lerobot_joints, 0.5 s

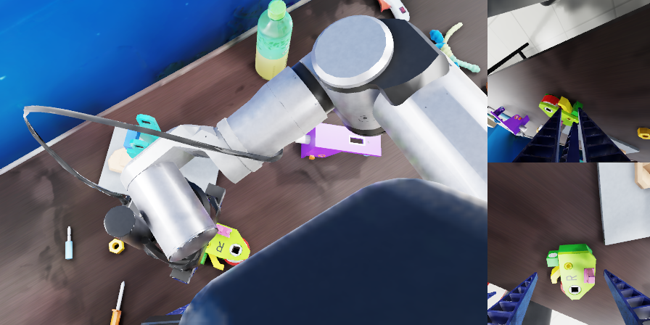R joints -84 -23 88 -94 -76 75 -35, 264 8 62, -1 0 -100, 61 -79 -1, 93. L joints 17 29 -27 -144 28 79 -103, 171 72 73, 16 -43 -89, 43 84 -33, 25. Camera 136 6 878, 25 -15 -96, -52 -85 0
{"right_j1.pos": -83.8, "right_j2.pos": -23.2, "right_j3.pos": 87.7, "right_j4.pos": -94.3, "right_j5.pos": -75.7, "right_j6.pos": 74.8, "right_j7.pos": -35.0, "right_grip.pos": 90, "left_j1.pos": 17.2, "left_j2.pos": 29.1, "left_j3.pos": -27.1, "left_j4.pos": -143.6, "left_j5.pos": 27.7, "left_j6.pos": 79.5, "left_j7.pos": -103.2, "left_grip.pos": 24}

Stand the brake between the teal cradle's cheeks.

{"right_j1.pos": -82.5, "right_j2.pos": -22.4, "right_j3.pos": 87.7, "right_j4.pos": -93.2, "right_j5.pos": -74.1, "right_j6.pos": 74.9, "right_j7.pos": -36.2, "right_grip.pos": 91, "left_j1.pos": 17.2, "left_j2.pos": 29.1, "left_j3.pos": -27.1, "left_j4.pos": -143.6, "left_j5.pos": 27.7, "left_j6.pos": 79.5, "left_j7.pos": -103.2, "left_grip.pos": 24}
